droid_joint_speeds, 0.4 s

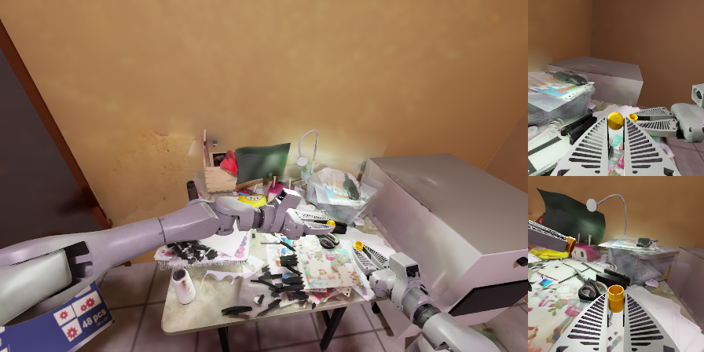R joints -90 -39 3 -116 29 -1 -2, 508 -279 68, 93 21 -31, 24 -97 6, 26. L joints 7 41 68 -97 -55 14 -21, 536 -166 146, 26 -90 -35, -94 -32 13, 25. Base. Camera 49 31 648, 83 1 -55, 3 -100 2

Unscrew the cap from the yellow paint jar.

[-0.03, 0.02, 0.06, 0.08, 0.09, 0.06, 0.08, 1.00, 0.05, -0.09, 0.03, 0.23, 0.13, -0.31, -0.20, 1.00, 0.000, 0.000, 0.000]
